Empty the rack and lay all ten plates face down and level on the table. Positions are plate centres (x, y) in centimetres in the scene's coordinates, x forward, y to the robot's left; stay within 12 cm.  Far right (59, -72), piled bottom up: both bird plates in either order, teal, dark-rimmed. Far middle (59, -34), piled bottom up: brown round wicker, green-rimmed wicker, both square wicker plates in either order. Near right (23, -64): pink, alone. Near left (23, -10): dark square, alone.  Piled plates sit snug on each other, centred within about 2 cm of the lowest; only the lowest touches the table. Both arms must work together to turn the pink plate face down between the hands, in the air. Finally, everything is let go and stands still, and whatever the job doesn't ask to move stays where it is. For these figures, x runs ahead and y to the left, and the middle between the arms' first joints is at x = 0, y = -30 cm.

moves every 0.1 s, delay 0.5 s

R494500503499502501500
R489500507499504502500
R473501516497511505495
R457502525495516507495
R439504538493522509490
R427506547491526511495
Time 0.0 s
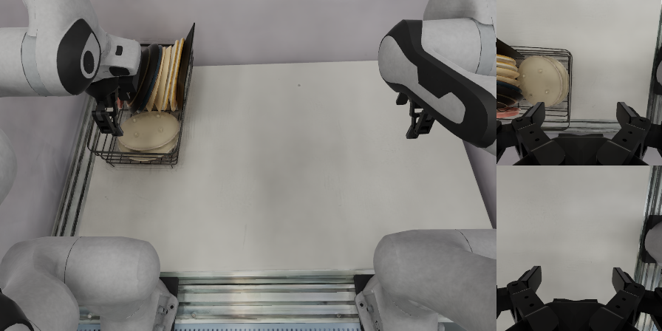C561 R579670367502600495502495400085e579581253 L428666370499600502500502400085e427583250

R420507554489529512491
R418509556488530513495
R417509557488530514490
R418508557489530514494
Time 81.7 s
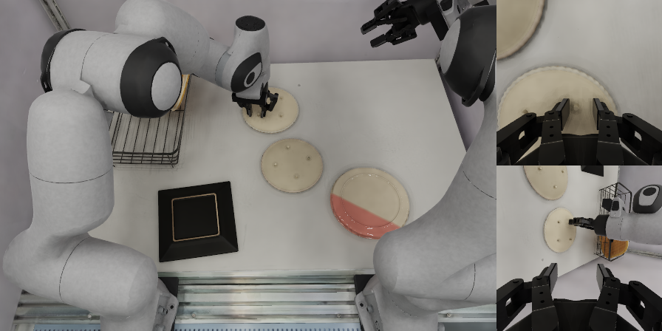C561 R571674435421561499439421500048e587588331 L499739424502600497402502520042e447605347

L500495500
L499495500
L499496499
L498495499
L497493500
L497493500
L497493500
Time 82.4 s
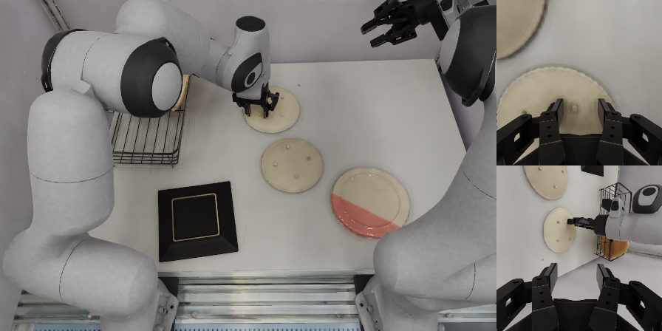C561 R571674435421561499439421500048e587588331 L499739425502600497402503520042e447606347

L497494499
L497494499
L497495498
L497497498
L498498497
L498500497
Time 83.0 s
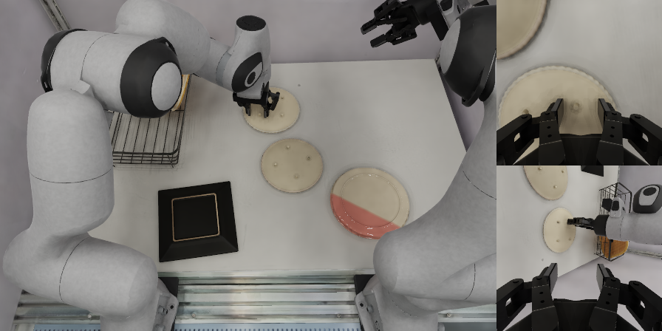C561 R571674435421561499439421500048e587588331 L500738425502600497402503520042e447605347

L499501498
L499501498
L499501498
hold
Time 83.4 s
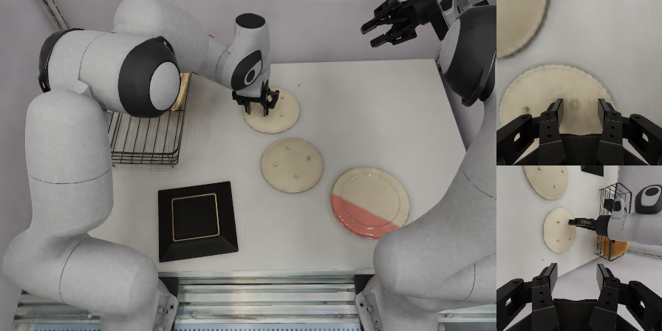C561 R571674435421561499439421500048e587588331 L499737425502600497402503520042e447605346

hold
hold
hold
hold
L500493501
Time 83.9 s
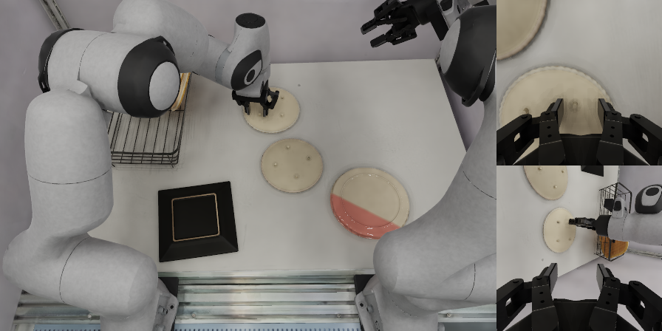C561 R571674435421561499439421500048e587588331 L499737425502600497402502520042e447605346

L500487501
L502470498
L503455493500501500500
L514452471500505500508
L525455449500509500508
L535466428500512500516
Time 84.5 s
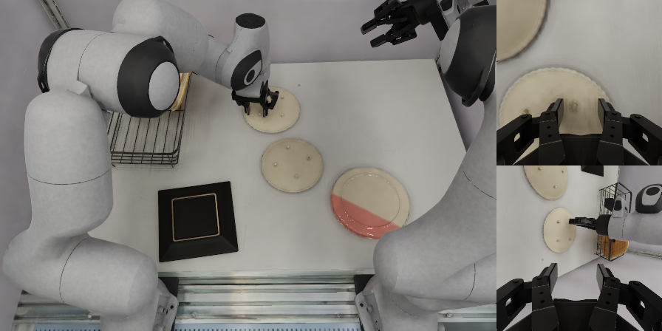C561 R571674435421561499439421500048e587588331 L499736424502600497402502520042e447604346

L539475417500514501508
L538480417501514501514
L537482422501513500507
L532485436502511500510
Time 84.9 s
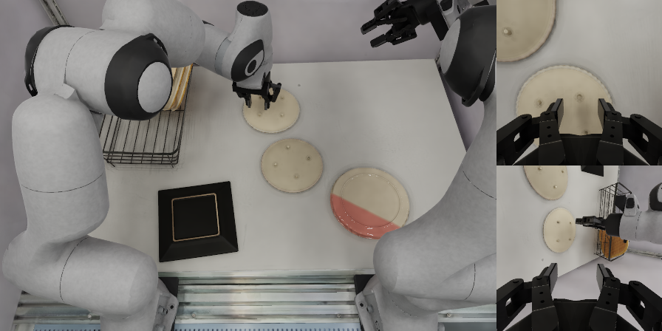C561 R571674435421561499439421500048e587588331 L501725422501600498403502522046e446598340

L528488448502508499500
L519496467502505498506
L513503482502502498500
L508505494
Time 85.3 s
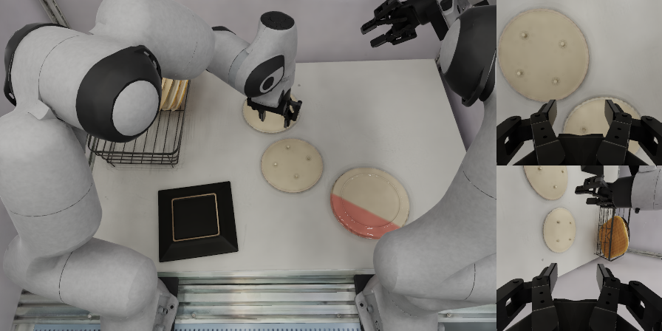C561 R571674435421561499439421500048e587588331 L513717399499600498407500538061e447589328

L506505501501498498500
L507502504501498498500
L507501505501498498500
L507501505501498497500
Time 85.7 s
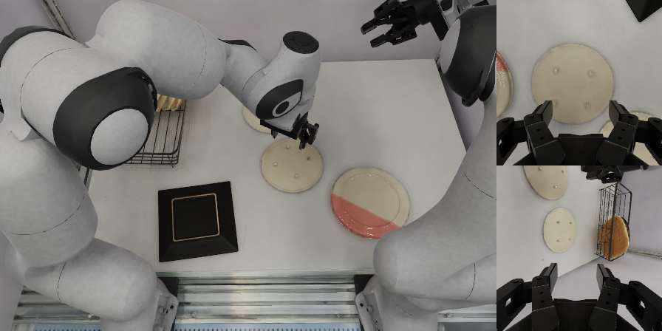C561 R571674435421561499439421500048e587588331 L520714383498600499412499548069e448585320

L507501505501498497500
L507501504
L505502501
L505502499
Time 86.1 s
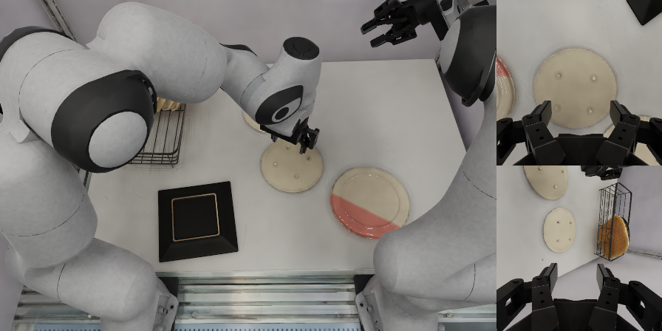C561 R571674435421561499439421500048e587588331 L520715381498600499413499548070e448584319

L504502498
L503502499
L502502500
L501502501
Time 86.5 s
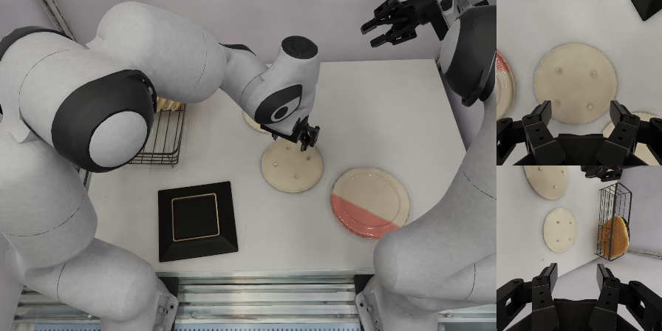C561 R571674435421561499439421500048e587588331 L521715383500600500412499547070e448584319

L501502501
L501502501
hold
hold
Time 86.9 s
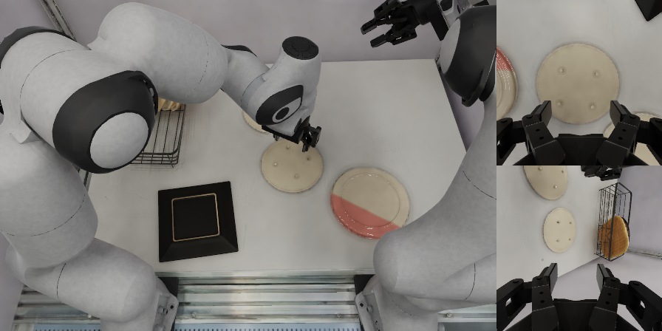C561 R571674435421561499439421500048e587588331 L522715382500600500412500547070e448585319

hold
L501499502
L501499502
L501499502
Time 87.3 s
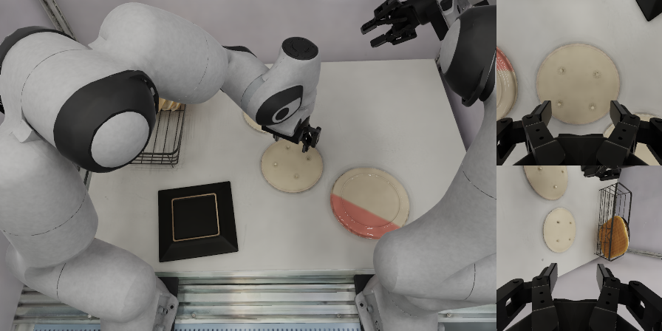C561 R571674435421561499439421500048e587588331 L522715382500600500412500547070e448585319

hold
hold
hold
hold
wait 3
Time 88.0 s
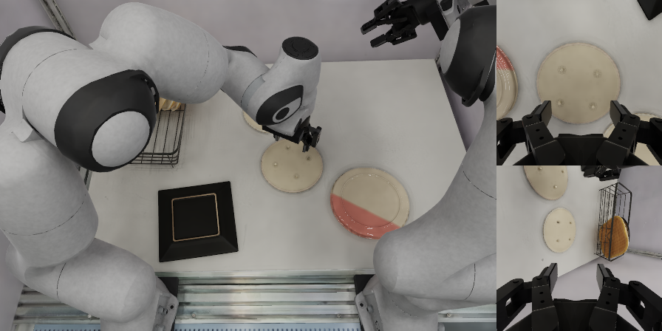C561 R571674435421561499439421500048e587588331 L522715382501600500412501547070e448585319

hold
L495504499500500501494
L491509498500499501494
L481520495500498501480
L473530493500497501485
L470538491501497501474
L469541491501497500487
L477539493502498500481
L485536495502499501492
L493529497503500501492
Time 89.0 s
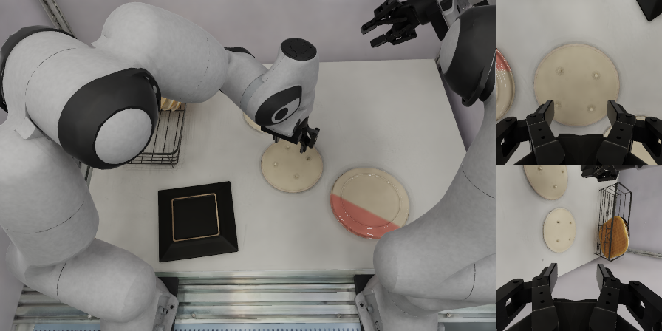C561 R571674435421561499439421500048e587588331 L520718382500600499411501546058e449586321

L497523497
L500517498
L500512498
L500508499
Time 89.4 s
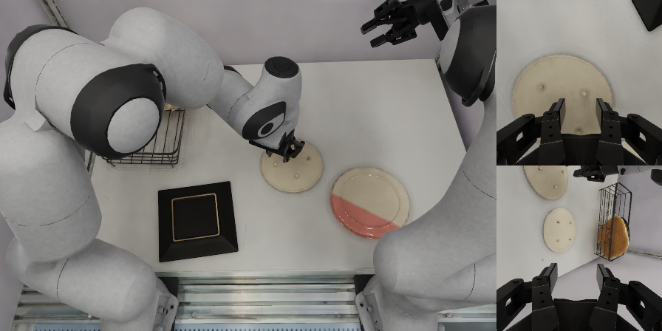C561 R571674435421561499439421500048e587588331 L513729380500600497410501543035e449588325

L500506500
L500503500
L501502500
L501502500
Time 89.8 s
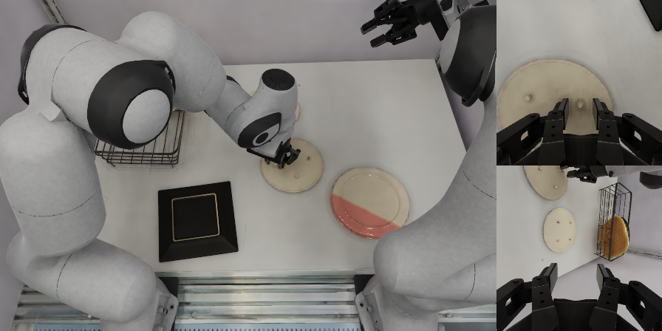C561 R571674435421561499439421500048e587588331 L511737380500600497410501543030e451591329

L501502500
L501502500
L500502499
L499502499
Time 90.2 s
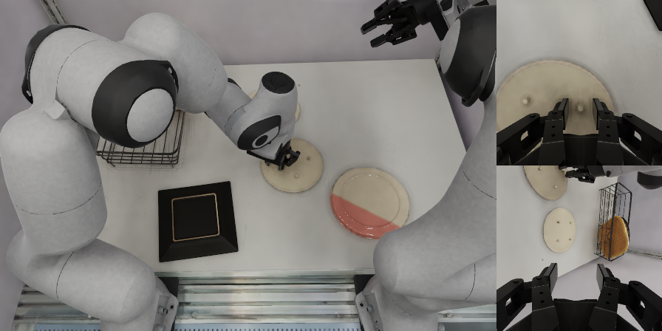C561 R571674435421561499439421500048e587588331 L511738380500600497410501543030e451592330

L498502498
L498502498
L498502498
L498502498499500500470
L498502498499500500470
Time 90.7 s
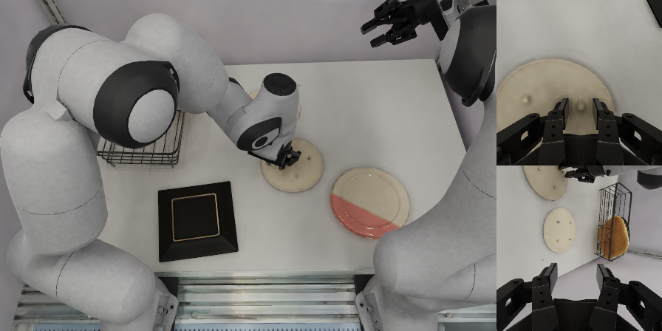C561 R571674435421561499439421500048e587588331 L512738380499600500410500543030e452592329

L498502498499500500471
L495502497499499500485
L495502498499499500493
L495502498499499500493
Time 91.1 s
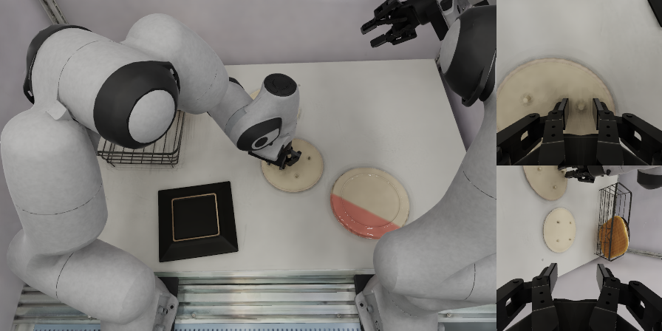C561 R571674435421561499439421500048e587588331 L512738380499600500410499544029e452592329

L495502498499500500493
L495502498
L495502498
L495502498
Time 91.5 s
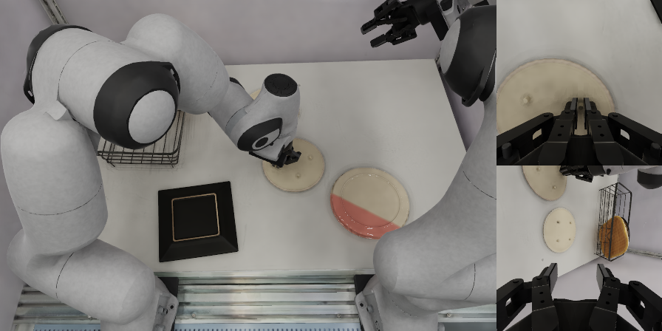C561 R571674435421561499439421500048e587588331 L513738380500600500410500544008e452591329

L495502498
L495502498
L495502498
L495502498
L495502498
L495502498
L495502498
L495502498
L495502498
L495496498
L495490498
L495475499
L495460500
L490448517499497500493
L485438533499495501493
L479440555499494501493
L477447569498492500493
L476462577498491499493
L477475581497491499493
L482492576496492498493
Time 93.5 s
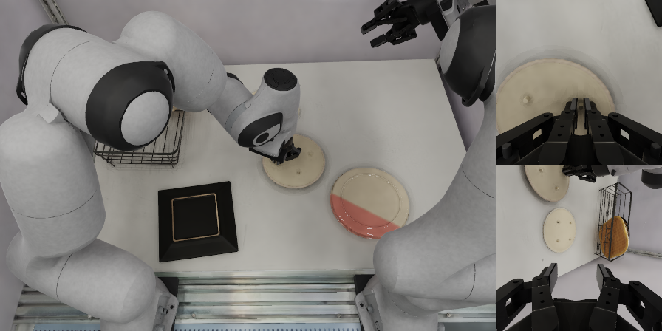C561 R571674435421561499439421500048e587588331 L512733382500600501409500541008e450590328

L488504572495493498493
L495517555495495497493
L500523541495497497493
L504520523495499498493
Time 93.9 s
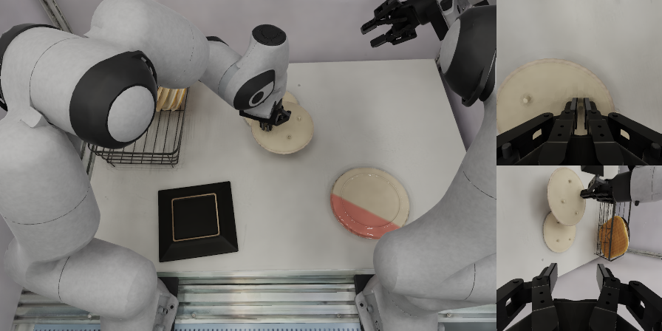C561 R571674435421561499439421500048e587588331 L504719403498600504405497532008e446588327

L506514512496501498493
L506502506497502498493
L505492504498502498493
L505487504499502498493
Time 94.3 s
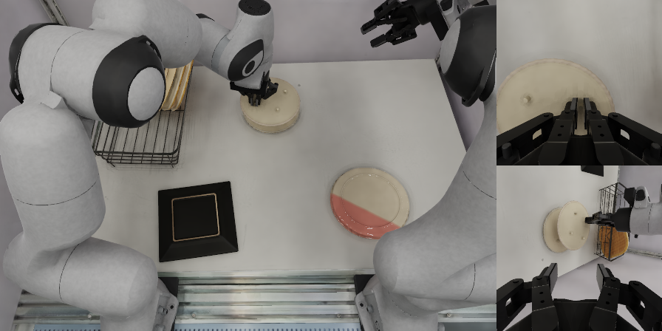C561 R571674435421561499439421500048e587588331 L498722423497600503403497522008e445595337

L505485504499502498493
L504485503499502498493
L504486502499502498493
L503488500498502498493
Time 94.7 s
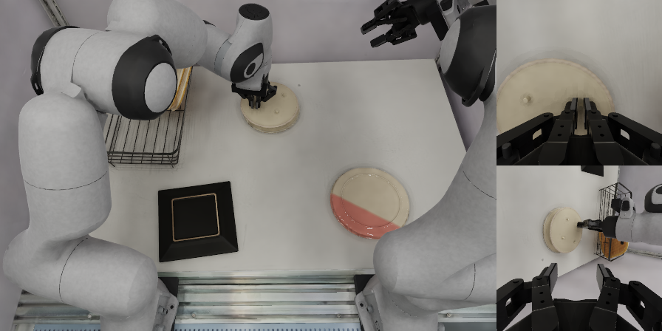C561 R571674435421561499439421500048e587588331 L498730427498600500402498521008e447601343

L502490497498502499493
L501492496
L499494496
L498496497
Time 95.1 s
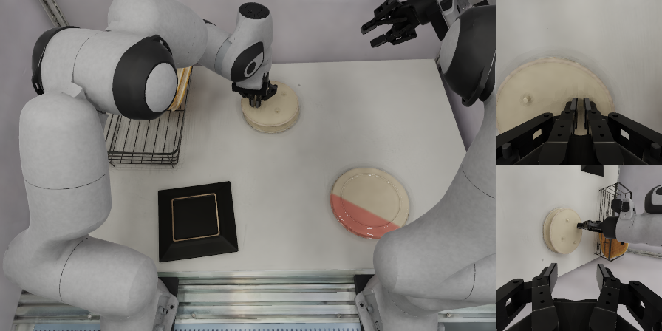C561 R571674435421561499439421500048e587588331 L498729428498600501402498521008e447602344

L497498498
L497500498
L498501497
L499502497
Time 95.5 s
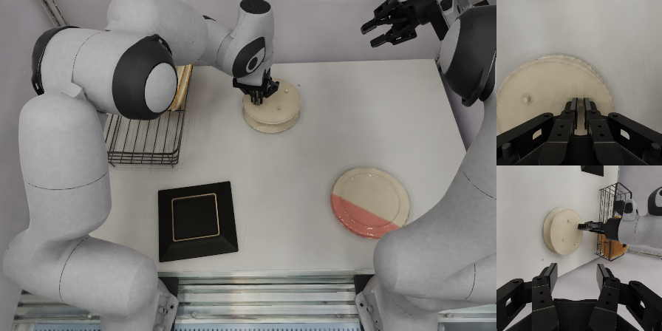C561 R571674435421561499439421500048e587588331 L499727428499600500403499523008e447601343

L500502497
L500501497
hold
hold
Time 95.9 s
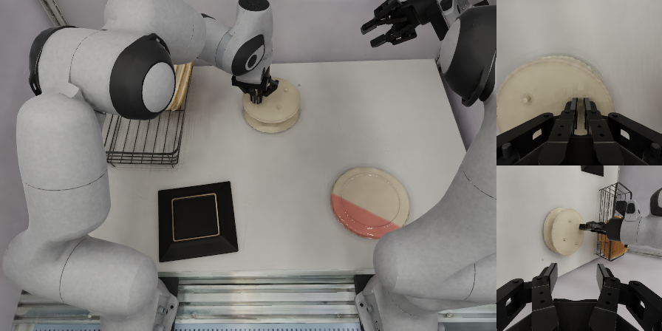C561 R571674435421561499439421500048e587588331 L499726428499600500403499523008e446601343

hold
hold
hold
hold
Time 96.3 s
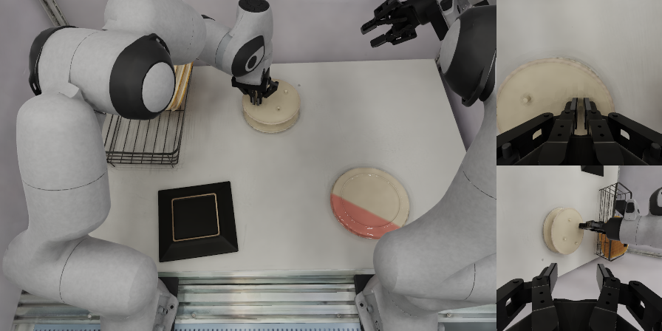C561 R571674435421561499439421500048e587588331 L499727428499600499403499523008e446601343

hold
hold
L501504502
L500506502
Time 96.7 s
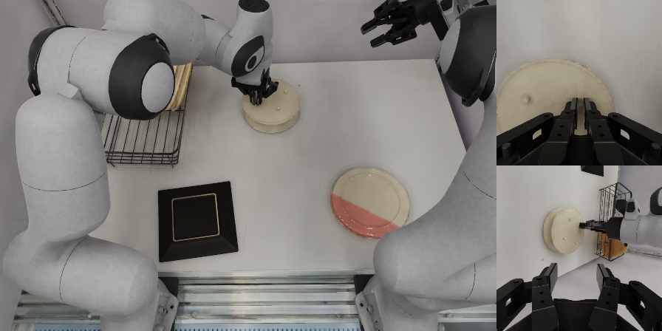C561 R571674435421561499439421500048e587588331 L499726427499600499403499523008e446601343

L500511502
L500516503
L500519503
L501521505500499500493
L502520506
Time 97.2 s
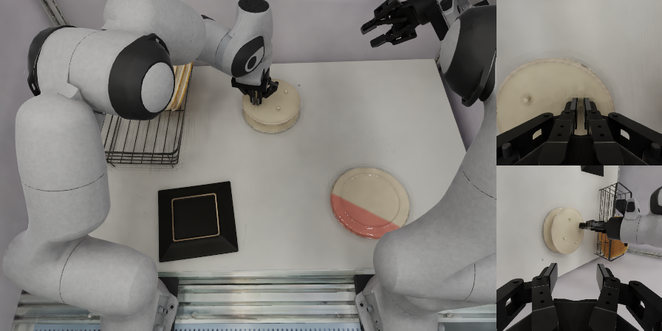C561 R571674435421561499439421500048e587588331 L499727427499600499403499523008e446600343

L502519506
L503517506
L503515507
L503513507
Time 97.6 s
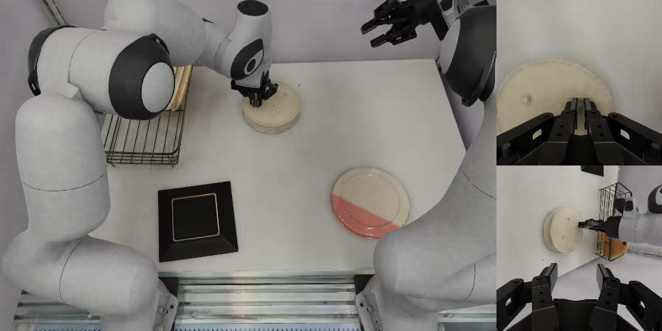C561 R571674435421561499439421500048e587588331 L498729426500600499403500523008e446601343

L502511507
L502510507
L502509507
L503509507501499500535
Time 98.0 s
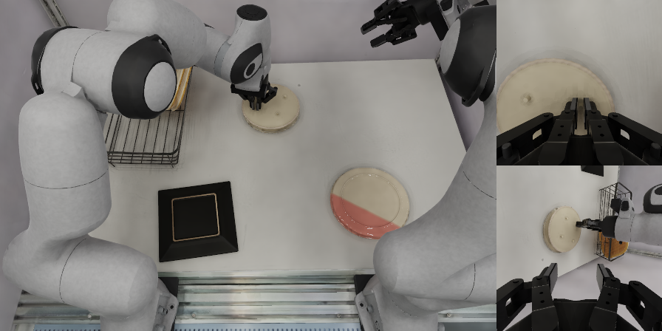C561 R571674435421561499439421500048e587588331 L498731426500600499403500523008e446602344

L503507507501499500535
L503504506501500501535
L502501504501500501524
L501500502500500501511
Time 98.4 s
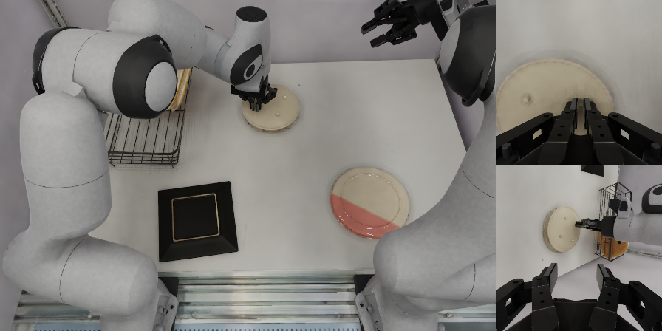C561 R571674435421561499439421500048e587588331 L498732426500600499403500523008e446603345

hold
L497500499
L496500498
L497500498
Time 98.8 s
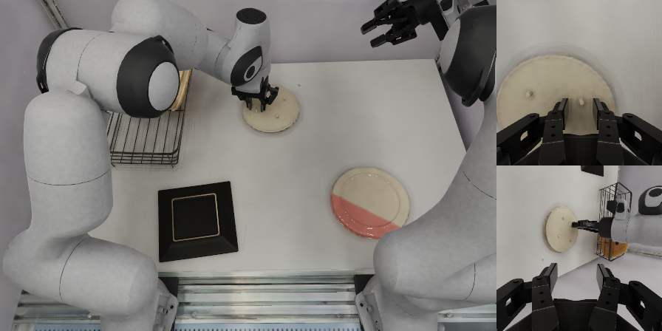C561 R571674435421561499439421500048e587588331 L499734428501600500403501522036e447604346

L498500498
L498500498
L499500498
hold
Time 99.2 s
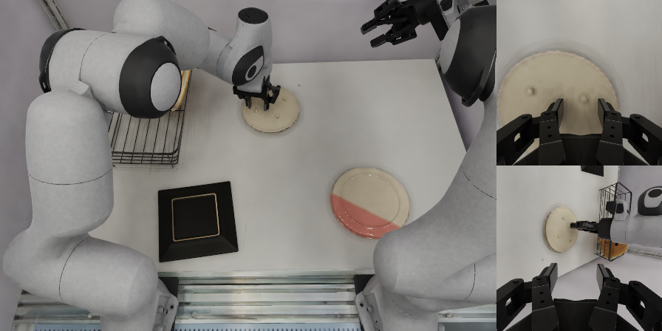C561 R571674435421561499439421500048e587588331 L500734429501600500402501522042e447605346

hold
hold
hold
L500493499
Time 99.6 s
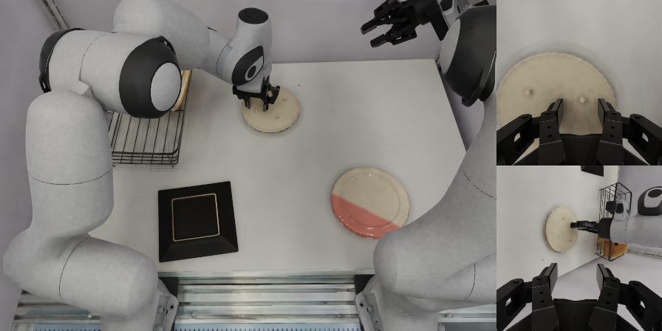C561 R571674435421561499439421500048e587588331 L499734428500600500403500522042e447604346

L500487499
L499470499
L498454498500499500500
L487440489502491497500
L476433479503483495500
R494500501 L462438466504474492500
R488501502 L451445454503469490500
R469502504500501500500 L446452449505466489500
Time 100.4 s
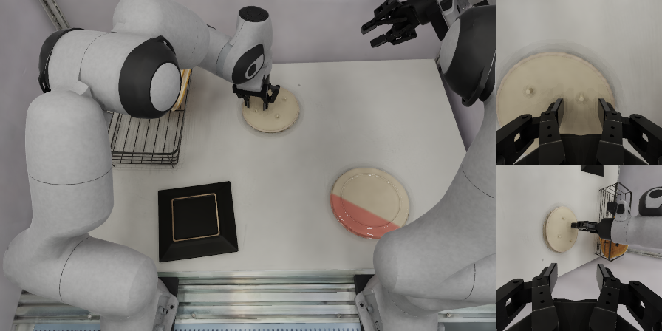C561 R571674435421561499439421500048e587588331 L499732429499600500403499522042e447603345

R452503505 L444456449506465489500
R430504506500502501500 L444458451507464489500
R417505506500502501500 L444458454507464489500
R410506505499503501500 L443457458508464489500
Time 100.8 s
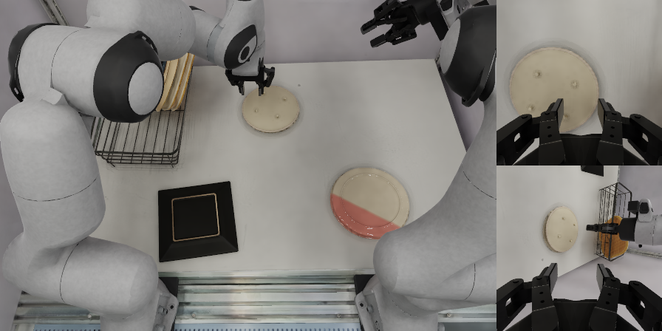C561 R571674436421561499439421500048e586588331 L494716428502600503400502506042e443594336

R410506505499503501500 L442457461508464490500
R412506506499503502500 L441457463508464490500
R414506507500503502500 L441457465509463489500
R415506508500502502500 L441457467509463489500
